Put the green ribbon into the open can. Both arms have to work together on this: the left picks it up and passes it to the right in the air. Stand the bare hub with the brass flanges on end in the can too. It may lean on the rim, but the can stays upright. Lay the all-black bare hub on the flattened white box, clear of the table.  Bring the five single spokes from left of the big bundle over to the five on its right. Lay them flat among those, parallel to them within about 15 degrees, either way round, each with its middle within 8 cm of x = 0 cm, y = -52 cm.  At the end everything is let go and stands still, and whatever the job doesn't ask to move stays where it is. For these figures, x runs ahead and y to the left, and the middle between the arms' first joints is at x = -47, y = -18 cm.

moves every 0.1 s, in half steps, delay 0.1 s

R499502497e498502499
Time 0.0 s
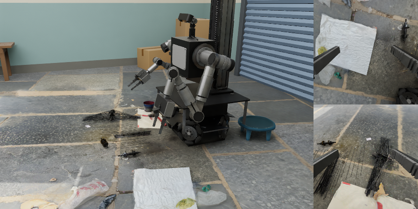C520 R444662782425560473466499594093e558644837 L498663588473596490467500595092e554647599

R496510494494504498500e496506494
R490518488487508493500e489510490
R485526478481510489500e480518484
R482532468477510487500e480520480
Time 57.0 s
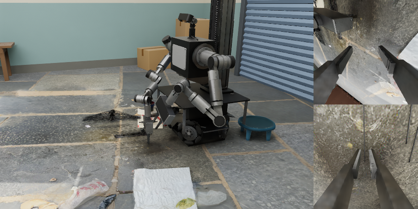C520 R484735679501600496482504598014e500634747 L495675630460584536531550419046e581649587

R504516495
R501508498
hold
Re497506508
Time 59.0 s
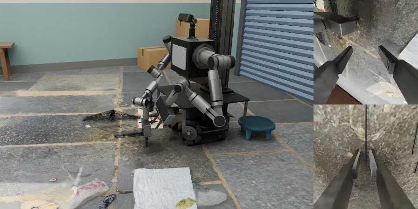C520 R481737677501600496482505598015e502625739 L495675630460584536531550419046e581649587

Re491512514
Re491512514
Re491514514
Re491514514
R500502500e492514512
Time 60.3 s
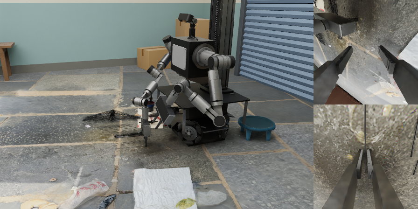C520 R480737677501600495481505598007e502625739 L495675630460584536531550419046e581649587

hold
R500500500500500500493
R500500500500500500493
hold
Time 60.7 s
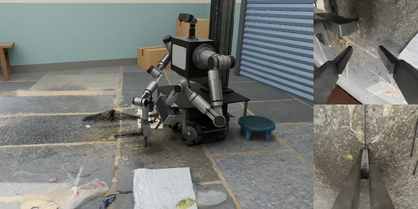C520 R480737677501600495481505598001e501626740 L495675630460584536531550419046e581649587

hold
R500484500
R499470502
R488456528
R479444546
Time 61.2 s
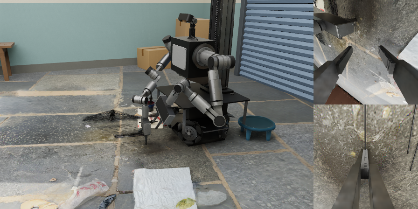C520 R480731677501600494481506598001e497631746 L495675630460584536531550419046e581649587

R460464571e468556588
R441490600e474556597
R439500606500500500500
R439502604
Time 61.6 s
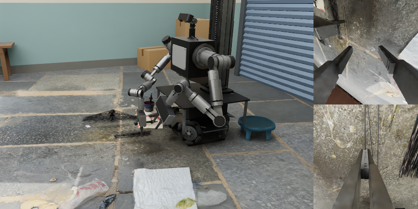C520 R471725694500600495481505598001e489642765 L495675630460584536531550419046e581649587

R438502607502498501500
R439502606
R438502607
R438502607
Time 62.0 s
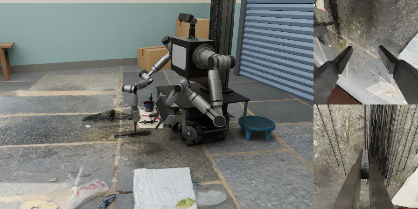C520 R458725716500600495479505598001e482646785 L495675630460584536531550419046e581649587

R439502606
R439502606500498500500
R440500602
R441500600
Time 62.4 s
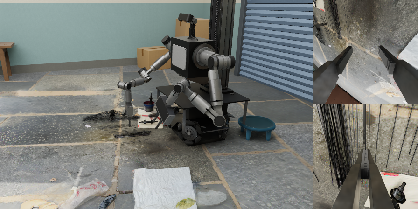C520 R445726739501600495478505597001e479646803 L495675630460584536531550419046e581649587

R453514585
R462526571
R477534545
R488542528
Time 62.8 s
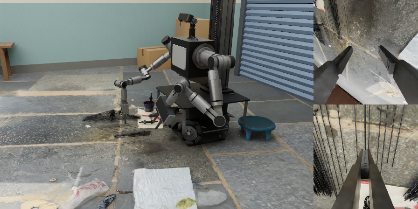C520 R435730757501600496478504598001e478645814 L495675630460584536531550419046e581649587

R498532512
R501522504
R500512500
hold
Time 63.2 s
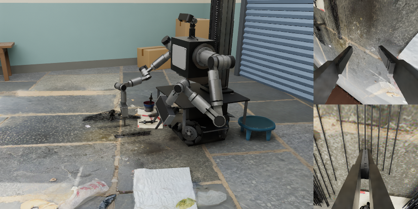C520 R434735758501600495478505598001e479645814 L495675630460584536531550419046e581649587

hold
hold
hold
R500500500500498500514
R500500500500498500509
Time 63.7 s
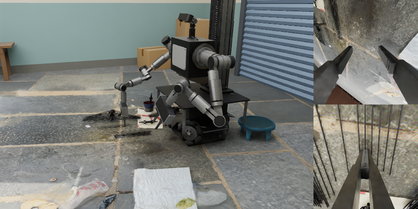C520 R435736758501600495478505597004e479645814 L495675630460584536531550419046e581649587

hold
hold
R500490500
R500482500
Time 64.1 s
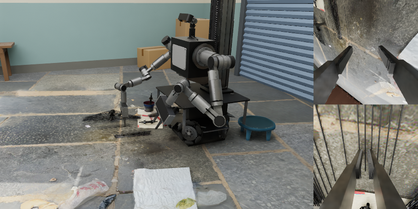C520 R435735758501600495477505597009e479645814 L495675630460584536531550419046e581649587

R503474491
R506468483
R519462458
R529456438
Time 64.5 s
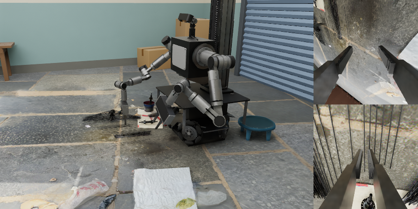C520 R437730755501600496478505597009e478645813 L495675630460584536531550419046e581649587

R542474413502498501500
R551494393
R554500385502496501500
R554500384504496501500
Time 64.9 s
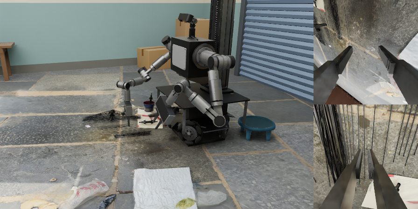C520 R447726733501600497477503597009e478645797 L495675630460584536531550419046e581649587

R553500387
R556500384502496501500
R553504394
R550506397502496501500
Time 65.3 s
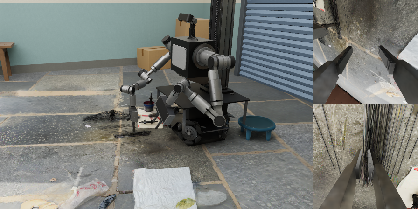C520 R457726712501600499475501597009e481644779 L495675630460584536531550419046e581649587

R536524424
R527538448
R515532471
R507526486
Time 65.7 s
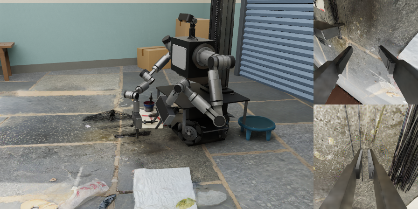C520 R464732698501600500475500597009e486640763 L495675630460584536531550419046e581649587

R503512492
hold
hold
hold
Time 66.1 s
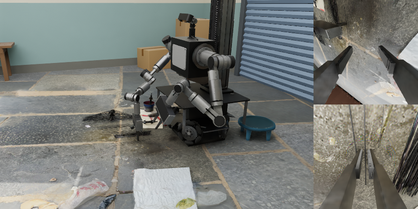C520 R465734697500600500475500597009e488639760 L495675630460584536531550419046e581649587

R500506500
R500510500502502501500
R500510500
R501508498
R500506500
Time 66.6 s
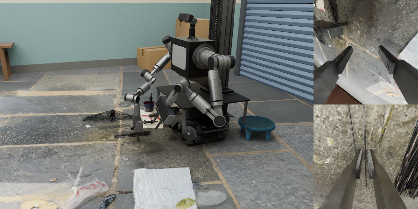C520 R465736697500600501475499597009e489638759 L495675630460584536531550419046e581649587

hold
hold
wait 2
R500502500
R500502500500500500491
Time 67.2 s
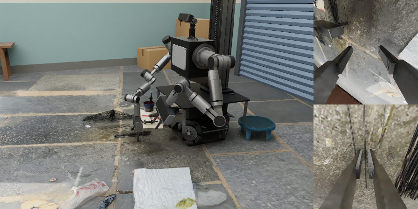C520 R465737697500600501475499597009e489638759 L495675630460584536531550419046e581649587

R500500500500500500491
hold
hold
R499486502
R499470502
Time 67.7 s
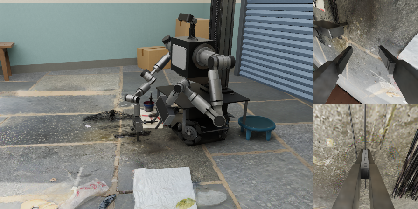C520 R465736696500600500475500597001e488638760 L495675630460584536531550419046e581649587

R489452519
R478440539
R452464568
R434490589500502500500e472520577
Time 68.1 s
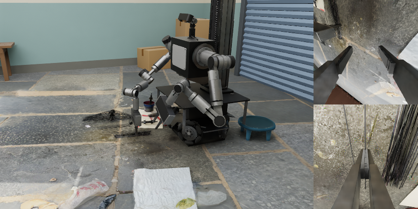C520 R461726702499600500474500597001e484640768 L495675630460584536531550419046e581649587

R424502600e475518580
R428502595500504500500
R424502598
R425502596
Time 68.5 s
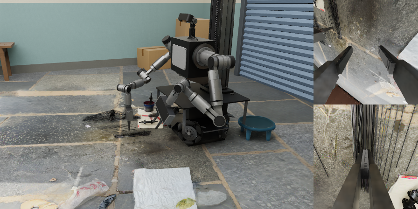C520 R445726722499600500476500597001e478643784 L495675630460584536531550419046e581649587

R428502595500504500500
R428502593
R442514579
R456526563
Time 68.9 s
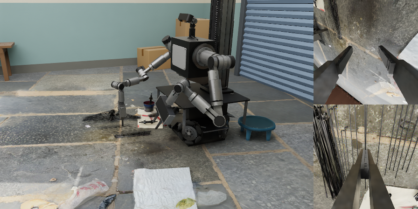C520 R431727742500600500478500597001e473642796 L495675630460584536531550419046e581649587

R474534542
R489540526
R497532509
R499522502
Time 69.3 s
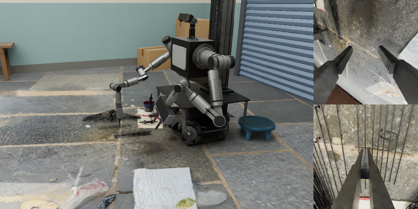C520 R425734750499600500478500598001e473642800 L495675630460584536531550419046e581649587

R500512500
hold
hold
hold
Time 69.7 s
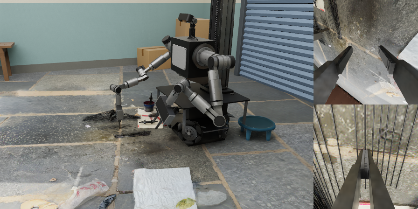C520 R425736750499600500478500598001e473642799 L495675630460584536531550419046e581649587

R500500500500502500514
R500500500500502500509
hold
hold
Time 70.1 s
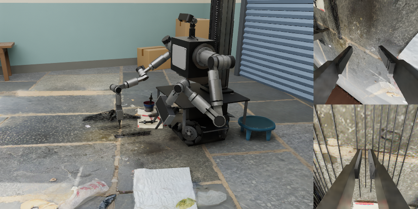C520 R425736750499600500478500598010e473642799 L495675630460584536531550419046e581649587

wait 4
R500498500
R500490500
R500482500
R507474492
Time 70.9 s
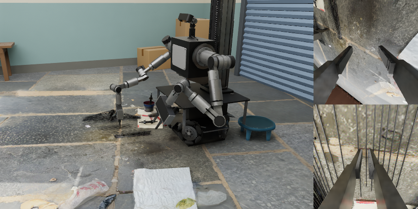C520 R426735750499600500479500598010e473642799 L495675630460584536531550419046e581649587

R512470485
R527460467500498500505
R540452448500498500505
R559472425500496500500
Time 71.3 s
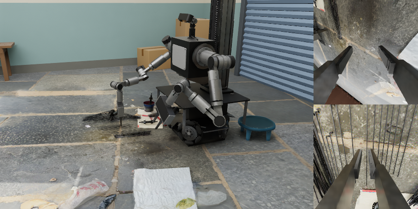C520 R430727745500600500478500598013e474642798 L495675630460584536531550419046e581649587

R572494407500494500500
R577500402500492500500
R578500401500492500500
R577502402500494500500
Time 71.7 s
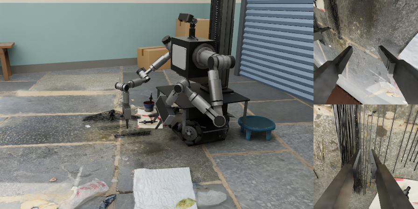C520 R445725725499600500475500597014e477643787 L495675630460584536531550419046e581649587

R578502401500494500500
R577502402500492500500
R574502405500492500500
R559518425
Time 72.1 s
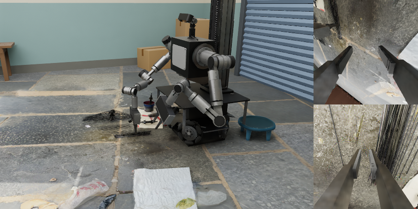C520 R462726705500600501470499595014e484642771 L495675630460584536531550419046e581649587

R543534445
R527538465
R516536480
R507528492
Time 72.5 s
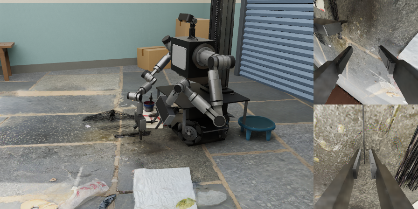C520 R470733695500600501469499595014e491639759 L495675630460584536531550419046e581649587

R501520498
R498508499
hold
hold
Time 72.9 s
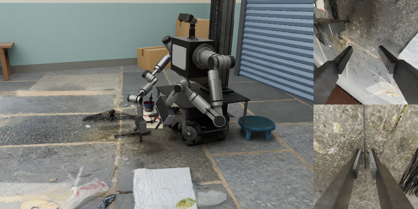C520 R470737694500600501469499595014e492639757 L495675630460584536531550419046e581649587

hold
R500500500
R500502500
R500502500498498499486
R500500500500498500486
R500500500500500500495
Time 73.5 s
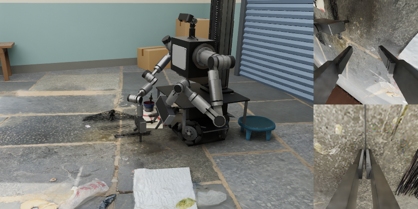C520 R469736694500600500468500595003e492639757 L495675630460584536531550419046e581649587

hold
R502484501
R499468504
R486452527
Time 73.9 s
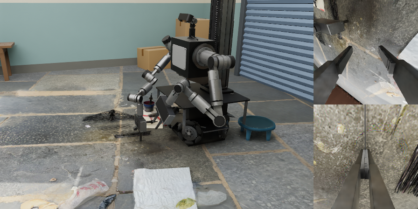C520 R470734694500600500468500595001e491639759 L495675630460584536531550419046e581649587

R476442549500502500500
R457466578500506500500
R441494604500508500500
R437504618502510501500
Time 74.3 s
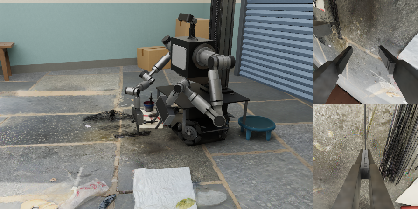C520 R463725706500600500471500596001e485643772 L495675630460584536531550419046e581649587

R438502614500508500500
R439502612500508500500
R438504614502510501500
R451514595500506500500
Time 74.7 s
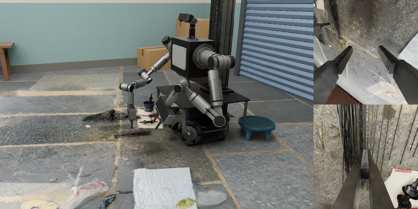C520 R450726730499600500477500597001e481647792 L495675630460584536531550419046e581649587

R457524584500506500500
R474536554
R487544529
R497536514
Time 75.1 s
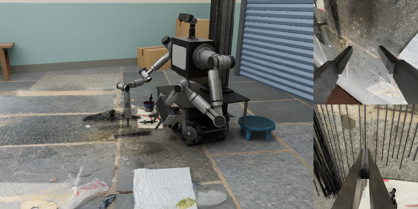C520 R442732745500600500481500598001e480647803 L495675630460584536531550419046e581649587

R499524504
R499512502
hold
hold
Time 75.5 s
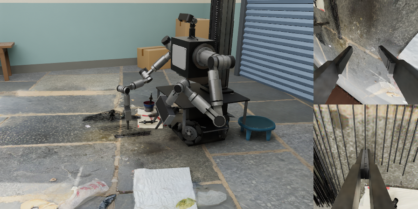C520 R442736746500600500481500598001e481648803 L495675630460584536531550419046e581649587

hold
R500500500500498500514
R500500500500500500509
hold
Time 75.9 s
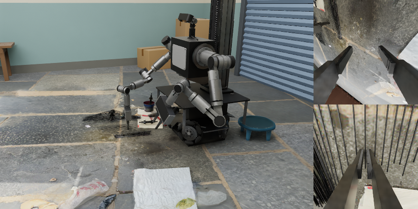C520 R442736746500600500480500598009e481648803 L495675630460584536531550419046e581649587

hold
hold
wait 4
R500490500
R500482500
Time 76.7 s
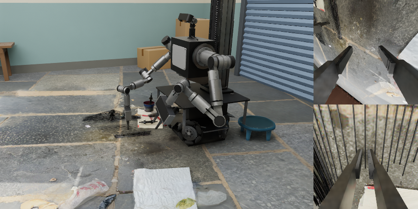C520 R442736746500600500480500598010e481648803 L495675630460584536531550419046e581649587

R500472500
R500464500
R504440506500500506511
R509420510499502510511
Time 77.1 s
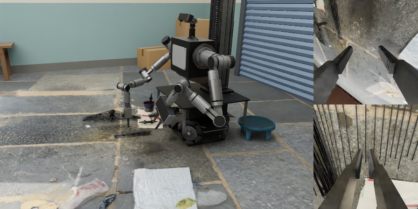C520 R443729746499600500480500598013e480647805 L495675630460584536531550419046e581649587

R514414514497502514525
R519412518496502516520
R517424517497502514525
R514436515498502512515
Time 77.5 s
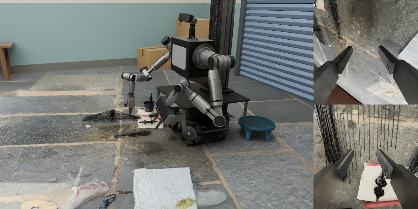C520 R446710748489599498482500598044e481647813 L495675630460584536531550419046e581649587

R509456512499502510511
R506472506500502506506
R503486503
hold
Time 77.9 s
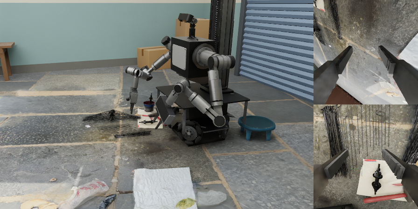C520 R449702750483599497483500599060e481646815 L495675630460584536531550419046e581649587

hold
hold
hold
hold
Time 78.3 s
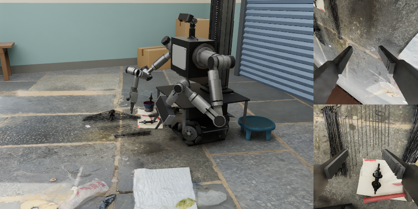C520 R449701750483599497483500599060e481646815 L495675630460584536531550419046e581649587

hold
hold
hold
hold
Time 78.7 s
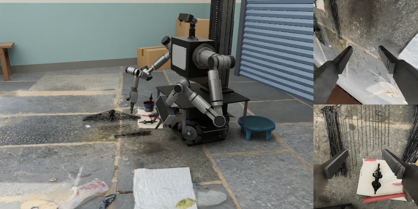C520 R449701750483599497483500599060e481646815 L495675630460584536531550419046e581649587

hold
hold
hold
hold
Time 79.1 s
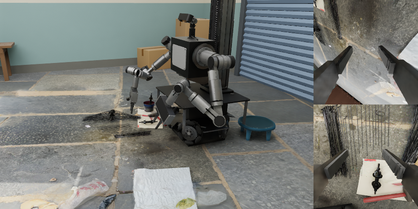C520 R449701750483599497483500599060e481646815 L495675630460584536531550419046e581649587

done
